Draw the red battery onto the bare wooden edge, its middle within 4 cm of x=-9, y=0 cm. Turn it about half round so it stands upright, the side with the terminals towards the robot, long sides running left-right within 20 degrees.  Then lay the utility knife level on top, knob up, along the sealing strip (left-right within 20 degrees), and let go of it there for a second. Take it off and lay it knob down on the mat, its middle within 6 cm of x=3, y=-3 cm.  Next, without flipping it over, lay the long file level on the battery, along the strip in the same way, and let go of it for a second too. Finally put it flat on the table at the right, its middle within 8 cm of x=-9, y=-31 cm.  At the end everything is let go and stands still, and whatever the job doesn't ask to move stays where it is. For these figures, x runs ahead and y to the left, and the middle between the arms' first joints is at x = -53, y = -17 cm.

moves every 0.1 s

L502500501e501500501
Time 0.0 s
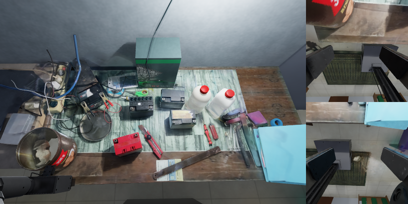C566 R621656223498600499600502503086e660629202 L419666244502600499600498503086e393637207

L506501503499503499500e503499503
L511502508499507498500e507498505
L517502513499509497500e511496508
L523501516499512496500e514494511
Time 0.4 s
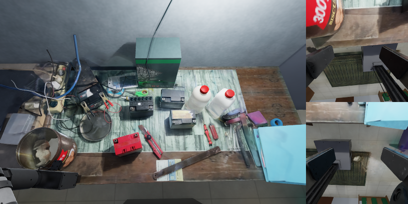C566 R621656223499600499600502503086e660629202 L425666249506600499599494490086e397636210

L528501519499514495500e517492512
L532501521500516495500e520491514
L535500523501518496500e522489514
L536500524501519496500e524486515
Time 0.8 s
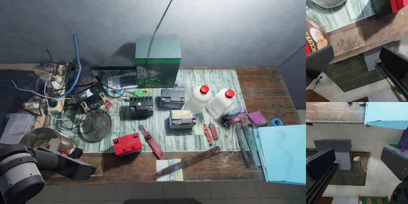C566 R621656223498600499600502503086e660629202 L440666259512599497592488463086e405632216

L537500523501521496500e525485514
L538499522502522497500e526483514
L538498522503521498500e527482513
L536498520504521499500e527481511
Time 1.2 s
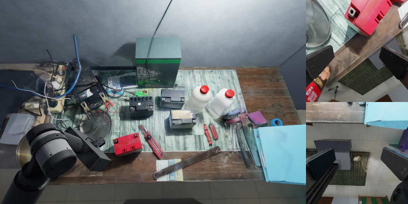C566 R621656223498600499600502503086e660629202 L456666270515599498573487433086e417624221

L534498518504521500500e526481509
L531498517504521500500e525480508
L528498515504519501500e523481506
L524498512504517502500e522482504
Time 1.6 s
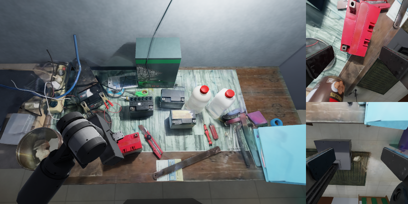C566 R621656223498600499600502503086e660629202 L470665277513599500547494412086e427616225

L520498510504516502500e519484503
L516498508503513502500e516485502
L512498507502510502500e514487501
L508499504501507501500e511491500
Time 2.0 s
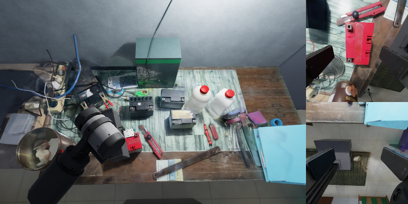C566 R621656223498600499600502503086e660629202 L476664281511599503529500404086e434610225

L505500501500504501500e505496500
Le502498500
hold
L499502499
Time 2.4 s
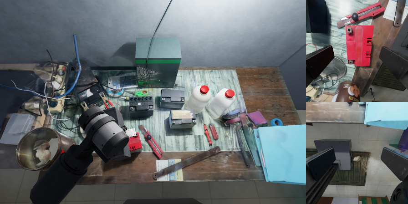C566 R621656223498600499600502503086e660629202 L477663282510599503526501403086e435609225

L499502499
L499501498
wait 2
L499507498499499502500
L499512497499499505500
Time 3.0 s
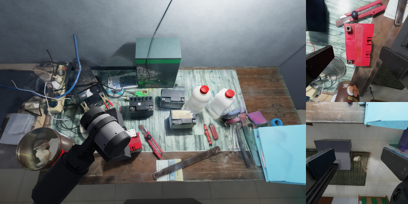C566 R621656223498600499600502503086e660629202 L477665281508600502527500404086e436609225

L500513497499500506500
L500511497499500505500
L500511498499500503500
L500512499
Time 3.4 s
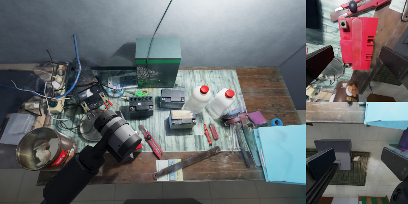C566 R621656223498600499600502503086e660629202 L477671280501600501527500404086e439609225

L500514499500499501500
L500512499e497500501
L499511499e495498502
L499511500
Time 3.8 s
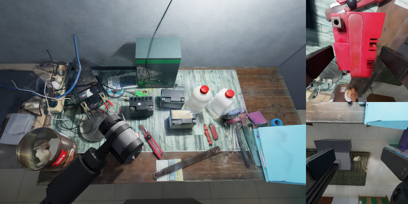C566 R621656223498600499600502503086e660629202 L477676280500600501527501404086e438611225

L500510500
L500509500
L500509500
L500505500500500500460
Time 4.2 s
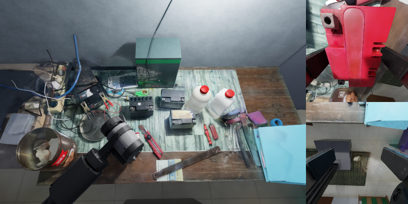C566 R621656223498600499600502503086e660629202 L477679280501600501528501404078e438612225

L500501500500500500460
L500499500499500500460
L500500499499500500460
L500500499500500500460
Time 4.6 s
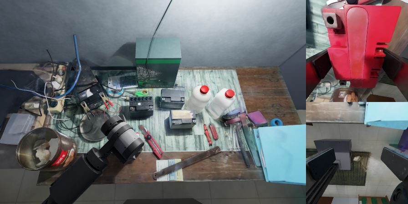C566 R621656223498600499600502503086e660629202 L477679280501600501528501404071e439612225

L499497500
L500494500
L500491499
L500488500
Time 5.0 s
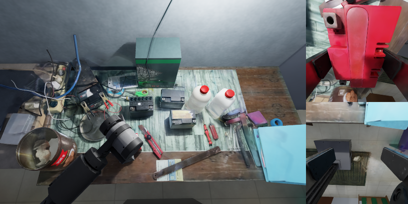C566 R621656223498600499600502503086e660629202 L476678279500600500528500404071e438611225

L501482501
L501478501
L500486501
L500496500
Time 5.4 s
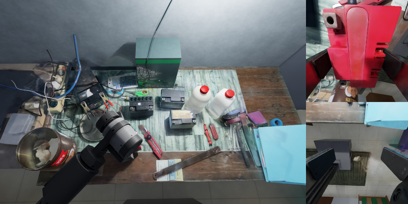C566 R621656223498600499600502503086e660629202 L476672280500600500528500404071e438607225

hold
Le498495501
Le498495501
hold
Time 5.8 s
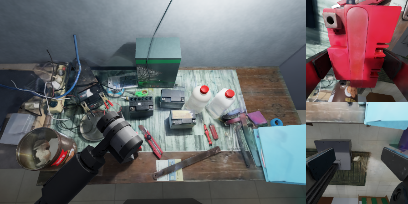C566 R621656223498600499600502503086e660629202 L477672279500600500528500404071e438607226

hold
hold
hold
hold
